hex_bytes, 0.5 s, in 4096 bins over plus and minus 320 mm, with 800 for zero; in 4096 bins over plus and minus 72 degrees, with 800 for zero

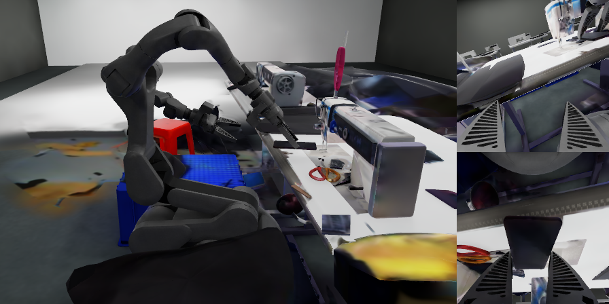R 267 466 1395, 65 76 -8, 12 0 99, 73. L 41 521 1703, 93 35 -7, -18 31 -93, 119. Camera 529, 0 34 94, 100 0 0

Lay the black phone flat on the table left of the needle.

858B377BE69080C647706800800800800800800035
